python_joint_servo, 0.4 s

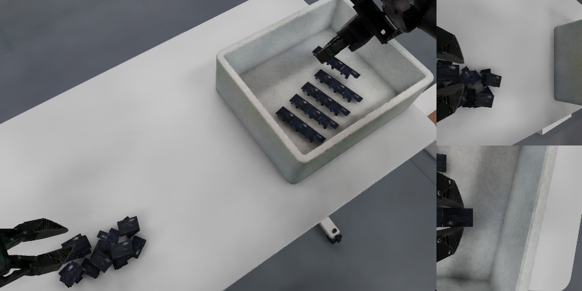R joints -61 -51 60 -47 -45 47 31, 577 -512 57, 42 11 -90, 24 -97 0, 26. L joints -43 48 -50 -74 19 2 -70, 479 184 96, -1 -73 -68, -100 1 0, 32. Camera 172 55 834, 38 -25 -89, -55 -84 0
right.servo_j([-1.063, -0.883, 1.041, -0.819, -0.792, 0.812, 0.534])
right.gripper.move(0.026)
left.servo_j([-0.749, 0.843, -0.873, -1.295, 0.329, 0.037, -1.223])
left.gripper.move(0.032)

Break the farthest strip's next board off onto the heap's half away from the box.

right.servo_j([-1.056, -0.850, 1.051, -0.752, -0.772, 0.772, 0.547])
right.gripper.move(0.000)
left.servo_j([-0.750, 0.850, -0.870, -1.304, 0.331, 0.041, -1.222])
